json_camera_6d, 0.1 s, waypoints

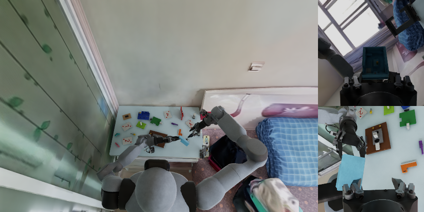R 236 216 1318, -56 57 60, 33 -52 79, 74. L 151 244 1290, 97 -15 -20, 20 -2 98, 63. Camera 1396, -2 -56 -83
{"right": {"position": [0.236, 0.216, 1.318], "rotation": [-0.760, -0.642, -0.104, 0.327, -0.515, 0.792], "gripper": 0.074}, "left": {"position": [0.151, 0.244, 1.290], "rotation": [0.149, 0.989, -0.010, 0.197, -0.020, 0.980], "gripper": 0.063}}

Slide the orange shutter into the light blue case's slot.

{"right": {"position": [0.214, 0.218, 1.381], "rotation": [-0.881, -0.474, -0.012, 0.335, -0.640, 0.691], "gripper": 0.076}, "left": {"position": [0.147, 0.248, 1.307], "rotation": [0.045, 0.972, -0.231, 0.124, 0.224, 0.967], "gripper": 0.049}}
